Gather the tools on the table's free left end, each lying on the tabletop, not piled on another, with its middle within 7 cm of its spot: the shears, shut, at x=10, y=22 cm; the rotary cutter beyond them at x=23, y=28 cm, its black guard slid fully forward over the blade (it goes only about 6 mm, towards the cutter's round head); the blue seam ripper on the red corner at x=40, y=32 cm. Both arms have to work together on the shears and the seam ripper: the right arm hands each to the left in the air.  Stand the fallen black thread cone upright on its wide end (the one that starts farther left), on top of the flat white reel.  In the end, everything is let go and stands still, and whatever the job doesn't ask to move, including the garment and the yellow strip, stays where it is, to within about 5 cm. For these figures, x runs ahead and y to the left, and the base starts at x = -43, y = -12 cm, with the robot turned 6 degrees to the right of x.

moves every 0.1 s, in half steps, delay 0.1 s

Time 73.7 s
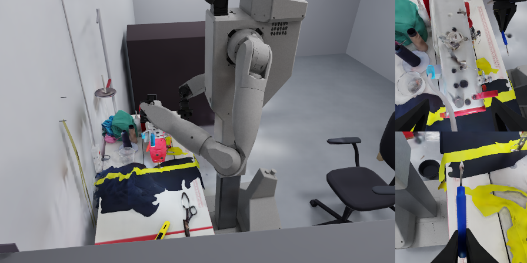C535 R479763642506568427400500492008e572688715 L443711579499570571600501500065e532700484 E500560

R501486447 L572518462509500497500
R501488447498502500492 L571526464507498497500
R501488447 L570536470507498497500
R499490447500504502492 L569542476509500497500
R500490445 L568548482509500497500
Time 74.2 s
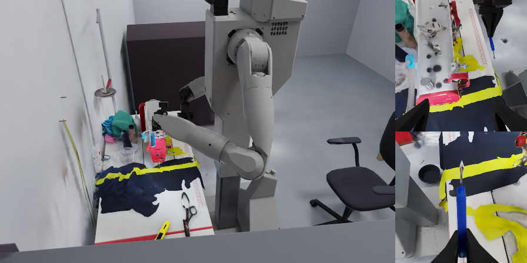C535 R481760629505568426400501494008e573691710 L458715570498565576600500502065e552697477 E500560

R500492445 L568552486509498497500
R500494445498502500492 L565554489507498497500
R497494447500504502492 L562556493507500495500
R497496447 L560554495509500497500
R502496443498502500492 L556554492509498497500
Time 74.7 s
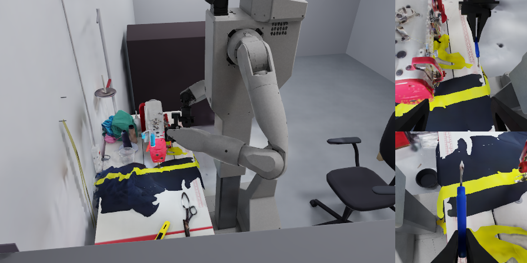C535 R482760616504568427400501496008e574696704 L473727568498559580600500503065e570694475 E500560

R498496445498504500492 L553562499505498497500
R495496446 L549566513505498497500
R499496451e491516480 L530556526
R498496457e493512484 L520546534
R495498469502502502492 L512536535
